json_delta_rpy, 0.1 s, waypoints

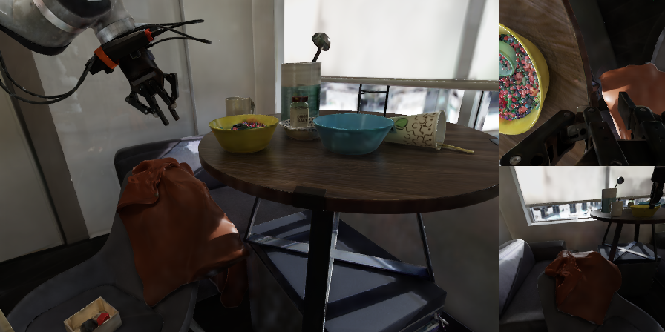R 483 -65 88, 25 -31 -92, -56 72 -40, 25. Camera 67 -609 209, 75 56 -36, 58 -81 -5

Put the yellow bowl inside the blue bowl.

{"arm": {"position": {"x": 37.5, "y": -33.6, "z": 18.9}, "rotation": {"roll": -2.2, "pitch": -1.6, "yaw": 0.1}}}
